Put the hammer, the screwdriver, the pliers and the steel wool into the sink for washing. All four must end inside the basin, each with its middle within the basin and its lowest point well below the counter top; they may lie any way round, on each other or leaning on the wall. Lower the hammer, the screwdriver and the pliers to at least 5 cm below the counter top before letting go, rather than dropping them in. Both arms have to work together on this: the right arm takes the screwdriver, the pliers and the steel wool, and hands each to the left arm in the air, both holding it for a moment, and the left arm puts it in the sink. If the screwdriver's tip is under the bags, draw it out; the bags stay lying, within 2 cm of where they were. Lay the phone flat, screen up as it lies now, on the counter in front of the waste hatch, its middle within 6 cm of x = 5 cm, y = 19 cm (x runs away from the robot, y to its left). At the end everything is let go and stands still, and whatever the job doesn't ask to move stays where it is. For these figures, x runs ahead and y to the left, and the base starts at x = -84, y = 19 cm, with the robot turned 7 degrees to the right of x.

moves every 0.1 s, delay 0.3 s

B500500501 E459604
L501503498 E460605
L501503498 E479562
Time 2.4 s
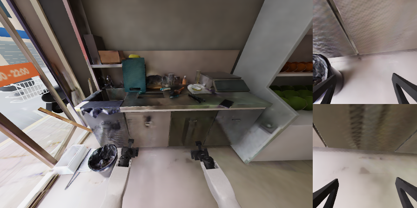C532 R585692363508563577599485503089e579658212 L441687366493559580599515497090e448658214 E498536

L501502499 E500512
hold
R499493500e500493500 L501494499e500493499
R500486500e500486500 L500487499e500486500
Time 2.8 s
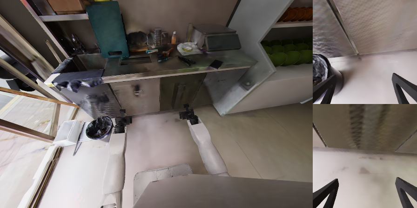C552 R567687371497563578598485516089e582652221 L424681354482559578598515511090e453652205 E492552

R500480500e500480500 L500480500e500480500
R500478500e500478500 L500478500e500478500
R500477500e500477500 L500477500e500477500
R500477500e500477500 L500477500e500477500
R500477500e500477500 L501477500e500477500
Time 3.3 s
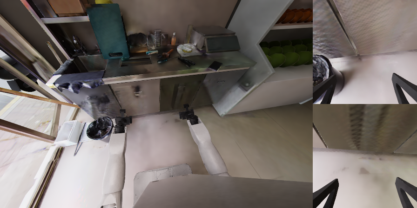C552 R569685370496563577597485517089e584651220 L427679353482559578598515512090e455651203 E492552

R500477500e500478500 L501478500e500478500
R499477500e500478500 L500477500e500478500
R499477500e500477500 L500477500e500477500
R500477500e500477500 L500477500e500477500
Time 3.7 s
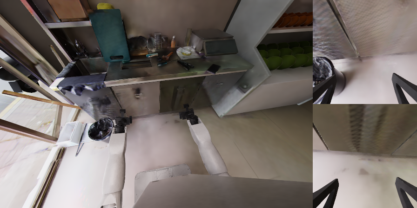C551 R566681377496563577597485517089e582647227 L423676359481559578598515512090e453647210 E492552

R500477500e500477500 L500477500e500477500
R500477500e500477500 L501477500e501477500
R500477500e500477500 L500477500e501477500
R500477500e500477500 L500477500e500477500
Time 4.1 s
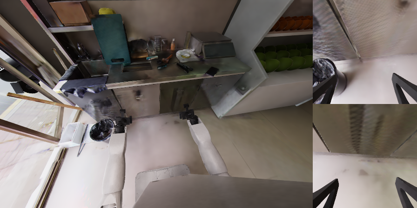C550 R568681373498563578598485515089e581647223 L425676358483559579598515510090e451647208 E492552

R500477500e500477500 L500477500e500477500
R499477500e500478500 L500477500e500477500
R499478500e499478500 L500477500e500478500
R500478500e500478500 L500477500e500477500
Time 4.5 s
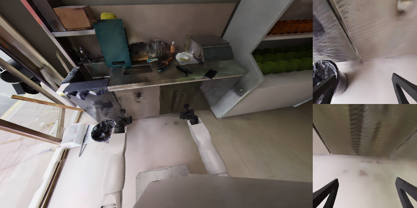C552 R565684369497563578598485516089e580650218 L422678352482559578598515511090e451650202 E492552

R500477500e500477500 L500477500e500477500
R501477500e500477500 L500477500e500477500
R500477500e500477500 L500477500e500477500
R500478500e500477500 L500478500e500477500
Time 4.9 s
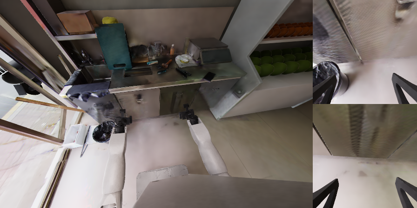C552 R564683369497563578598485516089e578650218 L421678353482559579598515511090e449650203 E492552

R500478500e500477500 L500477500e500477500
R500477500e500477500 L500477500e500477500
R500477500e500478500 L500478500e500478500
R500477500e500478500 L500478500e500478500
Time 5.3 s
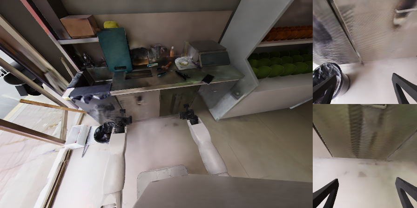C552 R568683372496563578597485517089e584650222 L426678354482559578598515512090e455650205 E492552

R500478500e500477500 L500478500e500477500
R500477500e500477500 L500477500e500477500
R500477500e500477500 L500477500e500477500
R500477500e500477500 L499478500e500477500
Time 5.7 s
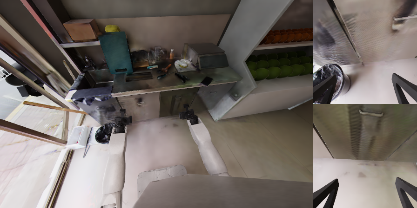C552 R570684370495563577597485518089e588650220 L428678351481559578598515513090e459650202 E492552

R500478500e500477500 L500477500e500477500
R500477500e500477500 L500477500e500477500
R500477500e500478500 L500477500e500478500
R500477500e500478500 L500478500e500478500
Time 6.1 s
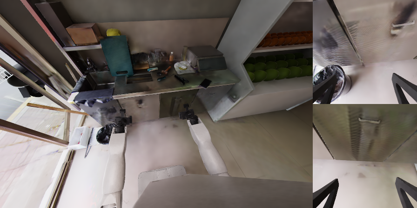C553 R570688367497563578598485516089e585655216 L427683350482559579598515511090e455655200 E492552

R500478500e500477500 L500478500e500477500
R500478500e500477500 L500477500e500477500
R500477500e500477500 L500477500e500477500
R500477500e500477500 L500477500e500477500
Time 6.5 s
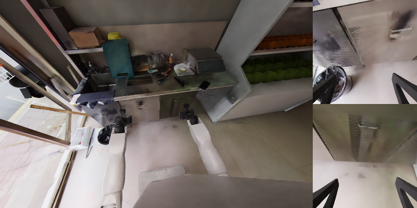C552 R571683371497563578598485516089e585649221 L428678354482559579598515511090e456649205 E492552

R500477500e500477500 L500478500e500477500
R500478499e500477500 L500478500e500477500
R500477500e500477500 L501477500e500477500
R500477500e500477500 L500477500e500477500
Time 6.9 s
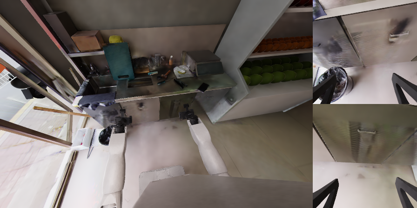C552 R570685370496563578597485517089e586651220 L428679353481559578598515512090e457651203 E492552

R500477500e500478500 L500478500e500478500
R500478500e500478500 L500478500e500478500
R500478500e500477500 L501478500e500477500
R500477500e500477500 L500478500e500477500
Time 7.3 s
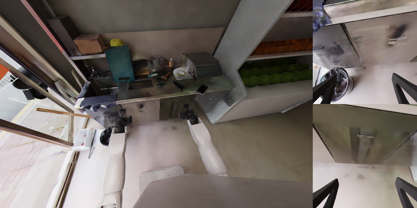C553 R570685368495563578597485518089e587652218 L428680349481559578598515513090e458652200 E492552

R500477500e500477500 L500477500e500477500
R500477500e500477500 L500477500e500477500
R500477500e500477500 L501477500e500477500
R500477500e500477500 L500477500e500477500
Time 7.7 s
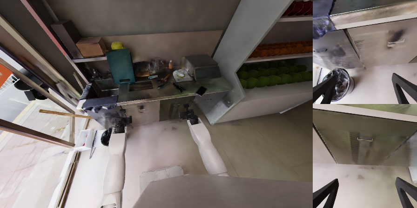C553 R568684365496563578597485517089e583650215 L425678348482559578598515512090e454650198 E492552

R500477500e500477500 L500478500e500478500
R500477500e500478500 L500478500e500478500
R500478500e500478500 L500478500e500478500
R500485500e500484500 L501484500e500484500
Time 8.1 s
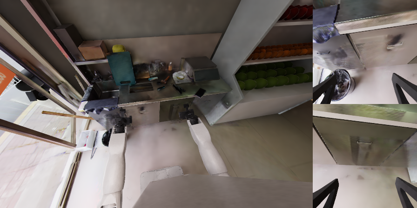C552 R568686370496563578597485518089e585653220 L426681352481559578598515513090e456653202 E492552

R500491500e500491500 L500491500e500491500
R500497500e500496500 L500497500e500496500
Re500498500 Le500498500
Re500498500 Le500498500
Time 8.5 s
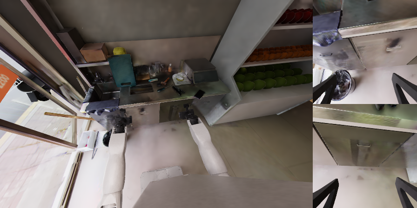C553 R569686369496563578597485517089e585653219 L427681352481559578598515512090e456653202 E492552

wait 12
R500498500
R500498500
hold
R500498500
R500498500
R499498500
hold
hold
hold
hold
hold
hold
hold
R513493492501504501500 L509492493500506498500
R525488484502507501500 L519485486500511496500
R540482472503512501500 L528477474500518494500
R546482465503514502500 L532474467500522493500
R549480461503515503500 L533471463500524493500
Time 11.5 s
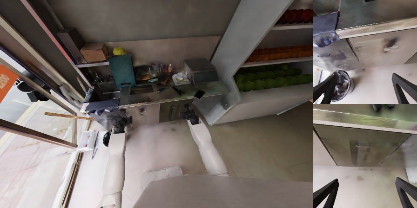C553 R572684369498562579598485514089e585653217 L430679351487559579599512507090e454653200 E492552

R548480461503514503500 L533471463500524494500
R549478462503515503500 L537470464500525493500
R549478462503515503500 L537470464500525493500
R549478462504515503500 L537469465501525493500
